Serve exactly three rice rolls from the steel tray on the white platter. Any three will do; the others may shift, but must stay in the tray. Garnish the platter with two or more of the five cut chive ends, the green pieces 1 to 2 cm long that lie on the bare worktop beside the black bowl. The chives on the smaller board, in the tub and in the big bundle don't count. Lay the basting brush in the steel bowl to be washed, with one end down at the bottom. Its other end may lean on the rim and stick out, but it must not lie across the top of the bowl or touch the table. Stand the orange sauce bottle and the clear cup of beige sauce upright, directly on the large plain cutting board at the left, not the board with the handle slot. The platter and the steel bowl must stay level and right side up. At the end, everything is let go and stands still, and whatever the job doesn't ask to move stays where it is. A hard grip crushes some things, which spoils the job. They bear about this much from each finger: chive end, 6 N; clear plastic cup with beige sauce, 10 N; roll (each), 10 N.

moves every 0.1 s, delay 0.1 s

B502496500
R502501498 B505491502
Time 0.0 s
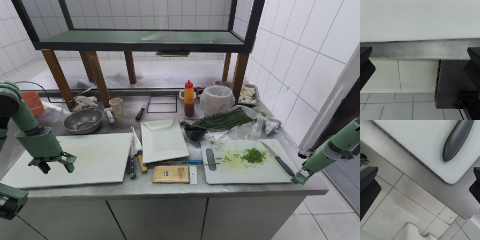C537 R610640349499598522575486564076e641623302 L385638351501600499600499502077e355614315 E500537

R502501498 B507487504
B509484505
B510483505
B510483506
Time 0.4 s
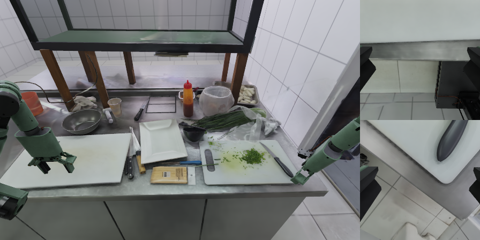C537 R610640349499598522575486564076e642623303 L385638351501600499600499503076e356614315 E500537

B510483506
B510483506
B510483506
B510483505
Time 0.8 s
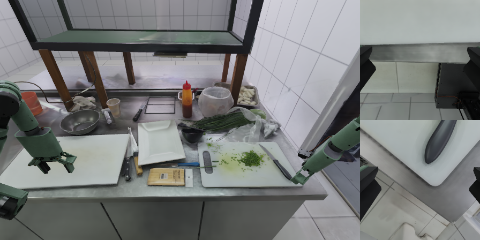C537 R610641347499598522575487565076e642623301 L386639347501600499600499503076e356614311 E500537

B510483505
B510483506
B510482506
B510482506
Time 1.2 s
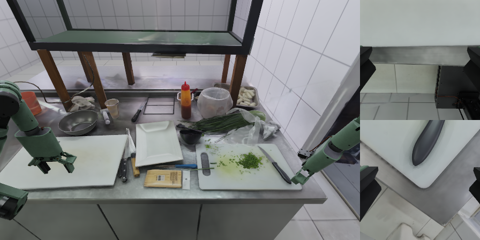C537 R611640348499598521575487565076e643623301 L386638347501600499600499504076e357614311 E500537

B510482506
B510483506
B510483506
B510483505
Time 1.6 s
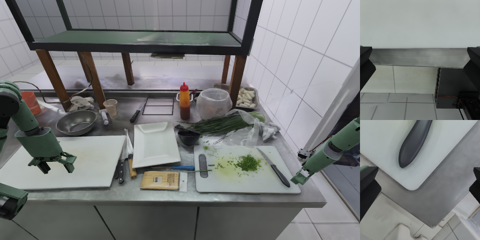C536 R616642350499598521575487565076e647625304 L391640351501600499600499503076e361616316 E500537

B510483506
B510483506
B510483505
B510483506
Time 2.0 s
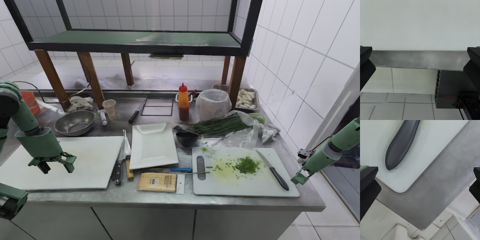C537 R614635351499598521575487565076e646617304 L390633351501600499600499503076e360608315 E500537

B510482506
B510482506
B511482506
B511483506
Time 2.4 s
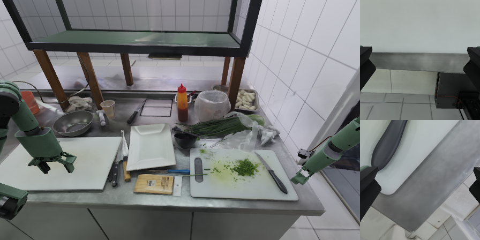C536 R611641352499598521575487565076e643623306 L386639352501600499600499503076e356614316 E500537

B510483505
B510483505
B510483506
B510482506
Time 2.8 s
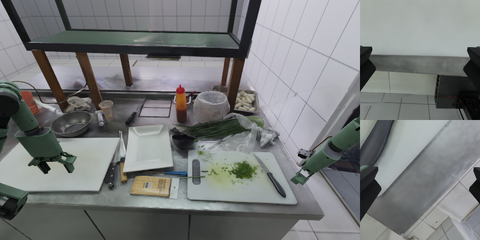C537 R616641347499598521575487565076e648624301 L391639347501600499600499504076e361614311 E500537

B510482506
B510482506
B510483506
B510483505
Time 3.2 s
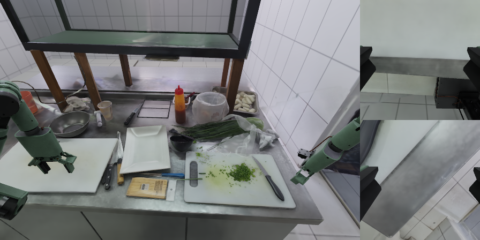C537 R611640349499598521575487565076e643623302 L386638349501600499600499503076e357614313 E500537

B510483506
B510483506
B510483506
B510482506
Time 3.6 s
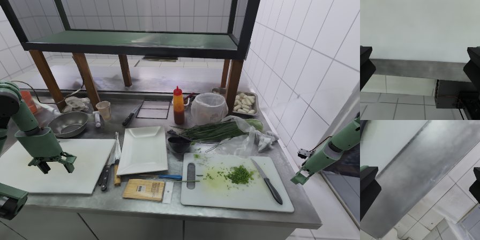C538 R611641348499598521575487565076e643623302 L386639350501600499600499503076e356614314 E500537

B510482506
B510482506
B510483505
B510483505
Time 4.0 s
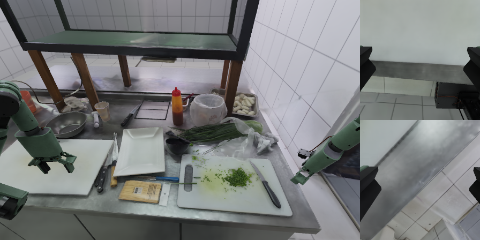C537 R609639349499598521575487564076e641621302 L385637351501600499600499502076e355612315 E500537

B510483506
B510483506
B510482506
B510482506
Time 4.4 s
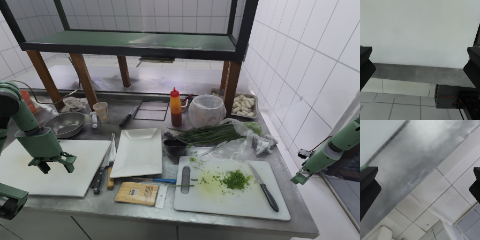C537 R612641353499598521575487565076e644624307 L388639353501600499600499504076e358614317 E500537

B510482506
B510483506
B508487504
B506492502
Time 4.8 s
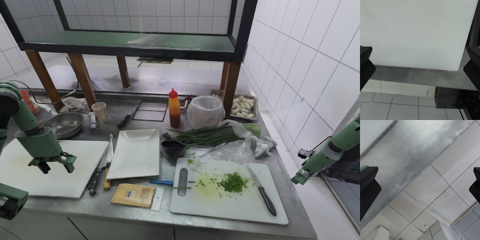C537 R611639353499598521574487565076e643622307 L386637352501600499600499504076e357613316 E500537

B503495501
hold
hold
hold
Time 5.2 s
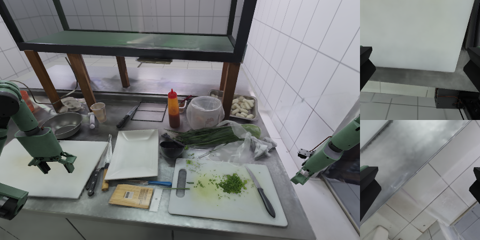C536 R615636352499598521574487565076e647619306 L391634351501600499600499504076e362609315 E500537

hold
L511498507500499499500e503496506
L538493525502497496500e512485520
L566486541503495494500e520473534
L577482545503494494500e525464539
L569482539503494495500e523465534
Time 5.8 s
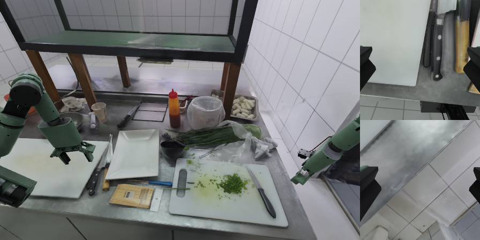C536 R615636352499598521574487565076e648619306 L410631363507600502599493511076e366602324 E500537

L544487525502495496500e516475521
L517494510e506490508
L503498501
hold
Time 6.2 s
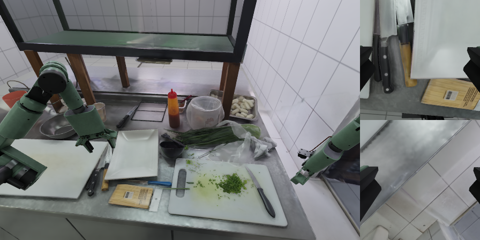C536 R615636352499598521574487565076e647619306 L426627372512599505598488516076e372593332 E500537

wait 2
L509501503499498499500e505497503
L532503510498494497500e514493508
L561504518498490493500e525487514
L582504523497485490500e534482517
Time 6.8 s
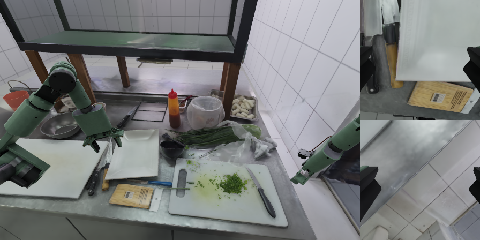C536 R615636352499598521574487565076e648619306 L435628375515599504596485524076e377591334 E500537

L592504527497482490500e541477519
L593503529497480490500e544474518
L586501530498479491500e543473514
L573499529499481492500e538475511
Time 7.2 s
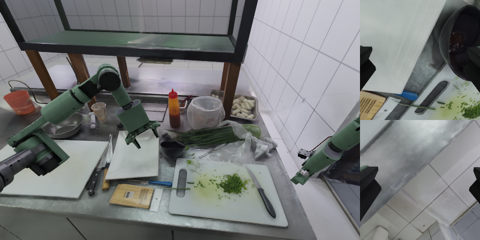C536 R615636352499598521574487565076e648619306 L474630388528596506581473552076e392582342 E500537

L554497524500485493500e530480507
L531497515501491496500e518488503
L512499505e507495501
L502500501
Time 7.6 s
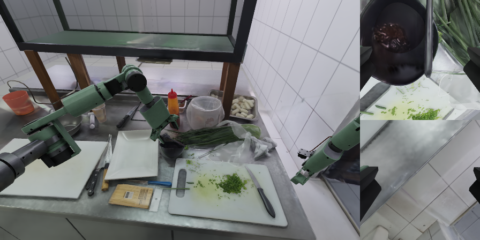C536 R615636352499598521574487565076e648619306 L493630396534593512567467566076e403575345 E500537

hold
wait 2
L500500500500500500460
L500500500500500500460
L501500500500500500462
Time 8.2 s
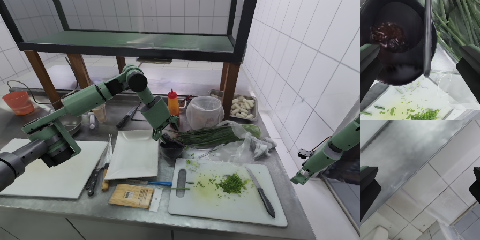C536 R615636352499598521574487565076e648619306 L493630397534593513567466566057e404575345 E500537

L500500500500500500482
hold
hold
hold
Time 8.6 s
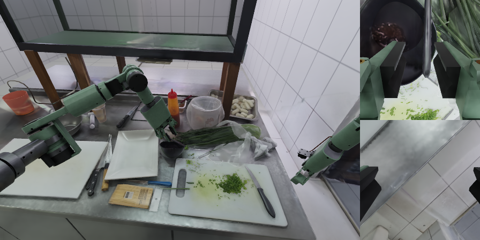C536 R615636352499598521574487565076e648619306 L493630397534593513567467566027e404575345 E500537

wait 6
L510513504e510504498
L525540510499501500500e528513494
L526545510e530515492
L512523503e514508496
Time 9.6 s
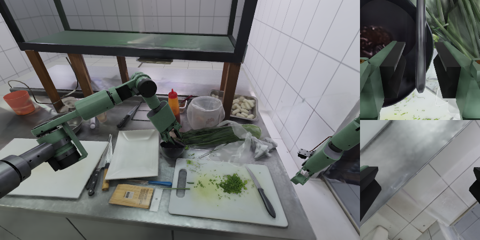C536 R615636352499598521574487565076e648619306 L499640400534593512568467566027e410577344 E500537

L503504499
hold
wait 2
L500500500500500500495
L500500500500500500495
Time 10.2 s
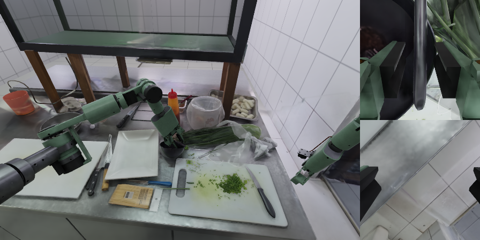C536 R615636352499598521574487565076e648619306 L501644400534593511568467566027e413579342 E500537

L500500500500500500490
L500500500500500500490
L500500500500500500490
L500500500500500500493
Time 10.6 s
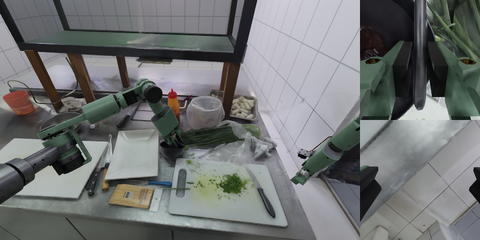C536 R615636352499598521574487565076e648619306 L501644400534593511568467566013e413579342 E500537

L500500500500500500494
L500500500500500500495
L500500500500500500495
L500500500500500500505
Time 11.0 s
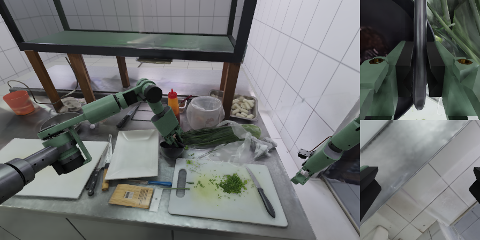C536 R615636352499598521574487565076e648619306 L501644400534593511568467566011e413579342 E500537

hold
hold
hold
L501480501e499488504
L501444501e497464511
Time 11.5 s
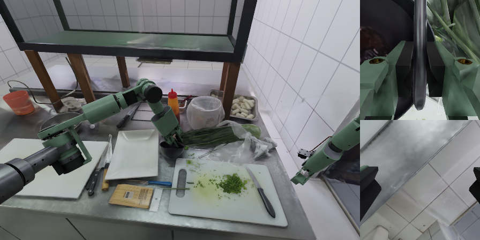C536 R615636352499598521574487565076e648619306 L501642400534593511568468566011e413578343 E500537

L500438500e496459512
L500468501e497480505
L500494500
hold
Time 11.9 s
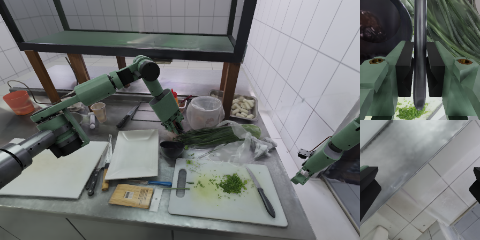C536 R615636352499598521574487565076e648619306 L502624400535593512568467566011e413566346 E500537

hold
hold
L490500507500498500500e493500501
L463501524499492500500e478497503
L429502543497485500500e458493504
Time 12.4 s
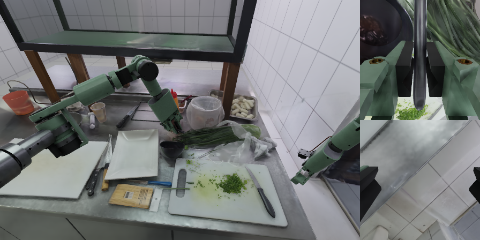C536 R615636352499598521574487565076e648619306 L498624403534593512566467568011e409566346 E500537

L397500556495480499500e442489503
L371497559495476497500e430487498
L352492554496472496500e422485491
L341488544497471496500e420483483
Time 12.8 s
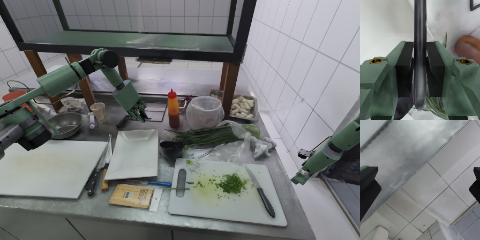C536 R615636352499598521574487565076e648619306 L449624425532593517539471587011e384561346 E500537

L342484530499471495500e424482477
L352482515500473495500e431484472
L372482504500477495500e444485472
L403485498501483496500e459488476
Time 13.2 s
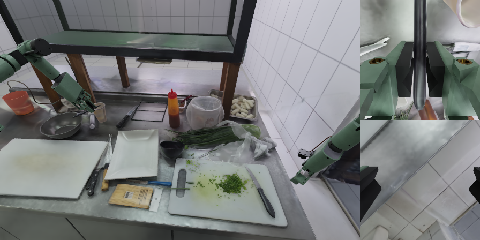C536 R615636352499598521574487566076e647619306 L384617435530591528498471596011e354555336 E500537

L443490496501490498500e475494484
L479496498501496499500e490498493
L497499500
hold
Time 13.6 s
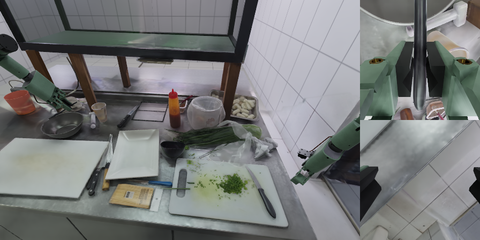C536 R615636352499598521574487565076e648619306 L363614434528590533486470594011e345552330 E500537

hold
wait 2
L501522502e502509501
L502563503e504526500
L500571500e504529498
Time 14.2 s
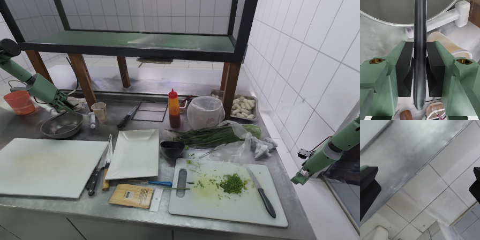C536 R615636352499598521574487565076e647619306 L364621435529590534485469594011e344554330 E500537

L500537497e503514500
L501507499
hold
hold
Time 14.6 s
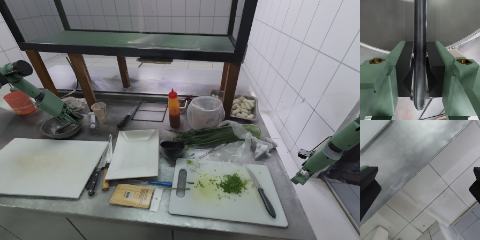C536 R615636352499598521574487565076e647619306 L364636434529590533486470594011e345561329 E500537

hold
hold
L500500500500500500540
L500500500500500500540
L500500500500500500540
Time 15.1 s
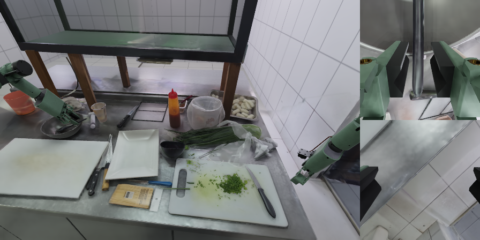C536 R615636352499598521574487565076e647619306 L364636434529590533486470594030e345561329 E500537

L500500500500500500535
L499500500500500500522
L499500500500500500512
hold
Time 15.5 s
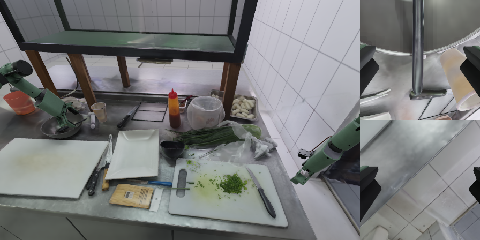C536 R615636352499598521574487565076e647619306 L364636434529590533486470594073e345561329 E500537

hold
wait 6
L501487501e501492502
L501463501e500478503
L500458500e499476502
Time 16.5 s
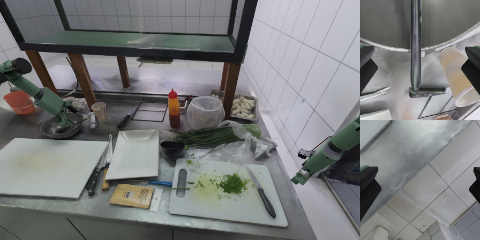C536 R615636352499598521574487565076e647619306 L364631434528590533486470594074e345559329 E500537

L500478500e500488501
L500496500
hold
hold
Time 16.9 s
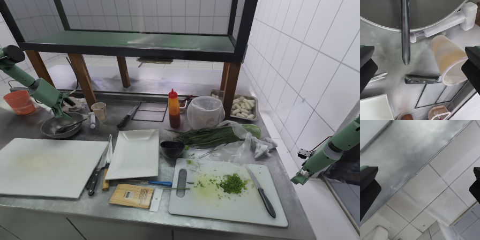C536 R615636352499598521574487565076e647619306 L364623434529590533486470594074e346553331 E500537

hold
L511505501498502504500e511499508
L537514502494504515500e535496523
L562513506493506526500e560491535
L571501512497508532500e576486536
L564486515503507531500e572485527
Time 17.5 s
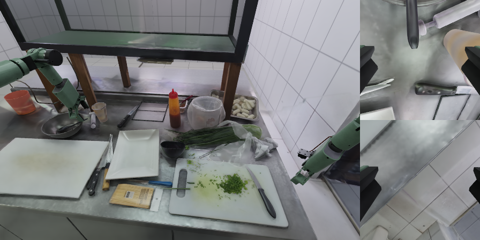C536 R615636352499598521574487565076e648619306 L381627436503597524498476597074e361551339 E500537

L543483512506505521500e547489514
L518491506503503508500e518495505
L502498501
hold
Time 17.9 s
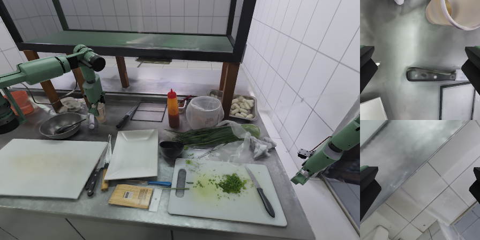C536 R615636352499598521574487565076e647619306 L396622440481594529510472596074e379547346 E500537

hold
hold
L499501500500500501500e501500500
L498503501501501505500e505500501
L496505503502501511500e509500502
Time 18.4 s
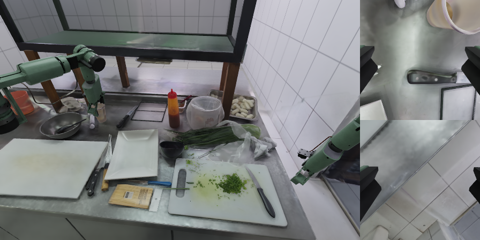C536 R615636352499598521574487565076e647619306 L395623440479593529511473596074e380547346 E500537

L494507504504502515500e514500503
L494508505505504519500e515500503
L493509506506506522500e520501503
L495507507507508523500e522501503
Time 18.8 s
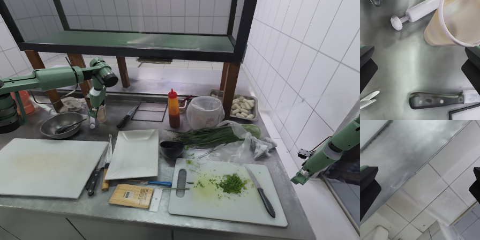C536 R615636352499598521574487565076e647619306 L392626442458584536522471593074e386548347 E500537

L496506508507509524500e525502503
L499506509508510525500e527503503
L502506508508512525500e527504502
L503506506507514524500e524504501
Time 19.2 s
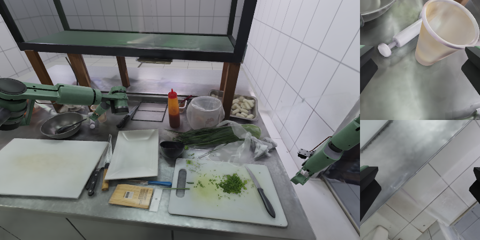C536 R615636352499598521574487565076e647619306 L391628445438559551545473585074e396549349 E500537

L504507505506515522500e522504501
L505508504505515520500e522504500
L504509502503514518500e520505500
L502509500502513516500e517505499
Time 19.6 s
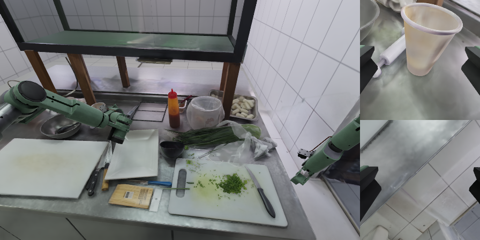C536 R615636352499598521574487565076e647619306 L393631447436533569569485571074e405551349 E500537

L500508499502512514500e515504499
L500507499501509511500e512503499
L500505499500506508500e509503499
L500504499499504504500e505500500
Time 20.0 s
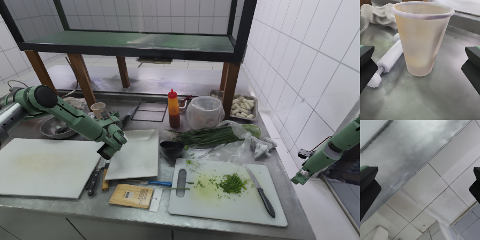C536 R615636352499598521574487565076e647619306 L393635447443521579581498559074e411553349 E500537

Le501499500
hold
hold
hold
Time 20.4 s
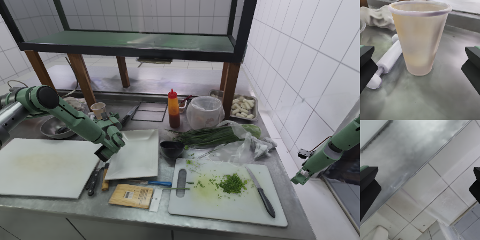C536 R615636352499598521574487565076e647619306 L393635447444520581582500557074e412553349 E500537

hold
L496502504e500504500
L487507515500499500500e500511499
L479511526e501520498
L476513531e500525497
L479510532e500527497
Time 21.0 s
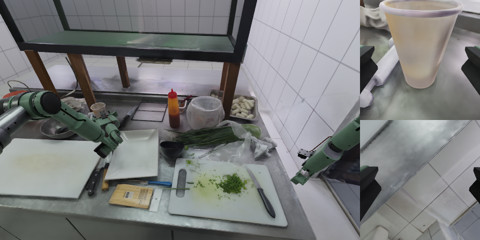C536 R615636352499598521574487565076e647619306 L387638455444520580582499557074e412558348 E500537

L484507528e500523496
L492504517500501500500e500515497
L498502505e500505499
hold
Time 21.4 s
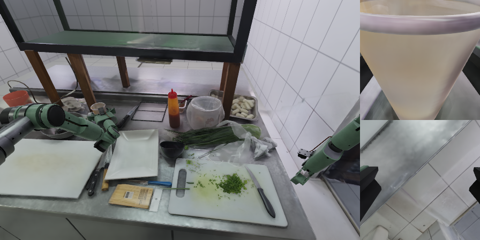C536 R615636352499598521574487565076e647619306 L381640465444520581582500557074e412565347 E500537

hold
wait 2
L500500500500500500492
L500500500500500500492
L500500501500500500494
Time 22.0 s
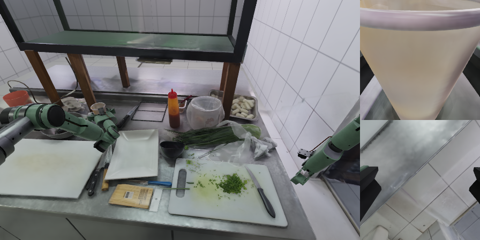C536 R615636352499598521574487565076e647619306 L381640465444520581582500557070e412566347 E500537

hold
hold
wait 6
L500494499e500493501
L502479497e498476504
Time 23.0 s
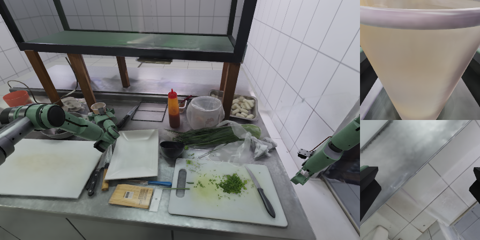C536 R615636352499598521574487565076e647619306 L381640465444520581582500557065e412564348 E500537

L505460495e497457506
L506447492e496445505
L509444489e495443501
L510451488e495451498
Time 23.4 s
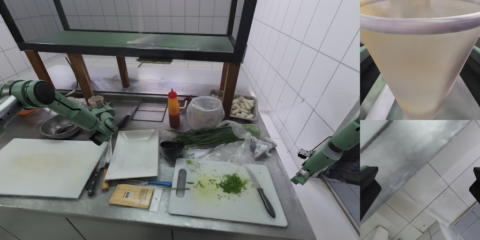C536 R615636352499598521574487565076e647619306 L383624461444520581582501557065e411547349 E500537

L507468492e496469498
L503486497e498488499
L500497499
L500500500
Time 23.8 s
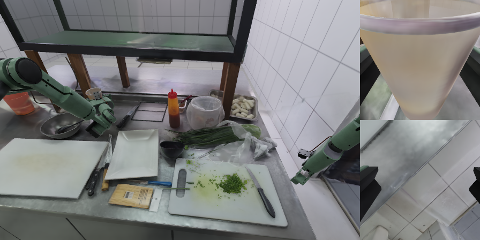C536 R615636352499598521574487565076e647619306 L386613459444520581582500557065e409535349 E500537

hold
hold
L489501496500497500500e493501501
L460506483500491498500e476505502
L426512465501483497500e454508501
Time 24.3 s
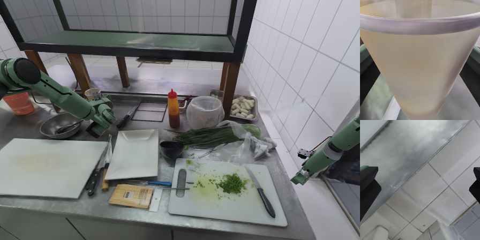C536 R615636352499598521574487565076e647619306 L382613457442520579580499560065e405536349 E500537

L400513446501476498500e437513498
L387511429500471499500e427515492
L384506416499469500500e422514485
L393500411499470501500e425512478
